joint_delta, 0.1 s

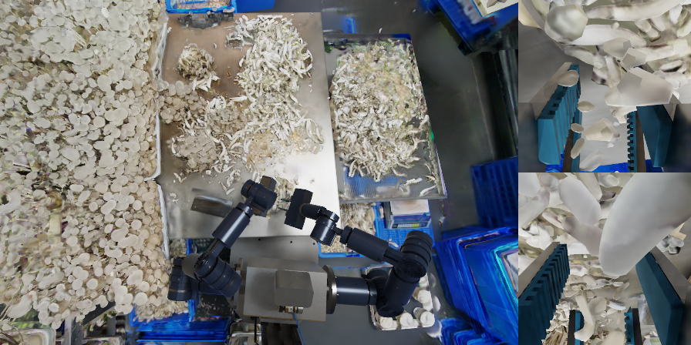R joints 41 95 145 89 146 -33 -13, 322 12 93, 12 48 -87, -97 24 0, 35. L joints -84 124 -123 83 -45 68 -103, 333 60 108, -8 -33 -94, 97 -22 0, 28. Camera 290 123 1242, 15 1 -99, 8 -100 1

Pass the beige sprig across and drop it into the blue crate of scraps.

R500500500500499500500499 L500500500500500500500498
